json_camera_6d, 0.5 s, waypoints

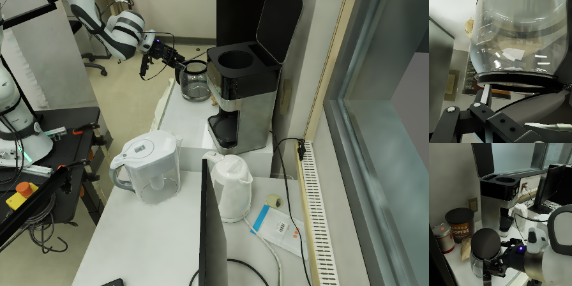R -130 -350 1292, 84 34 41, -11 -64 76, 88. Camera 967, 0 -70 -71
{"arm": {"position": [-0.130, -0.350, 1.292], "rotation": [-0.526, 0.688, 0.501, -0.114, -0.640, 0.760], "gripper": 0.088}}

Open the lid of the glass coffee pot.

{"arm": {"position": [-0.125, -0.356, 1.283], "rotation": [-0.398, 0.787, 0.471, -0.345, -0.604, 0.718], "gripper": 0.088}}
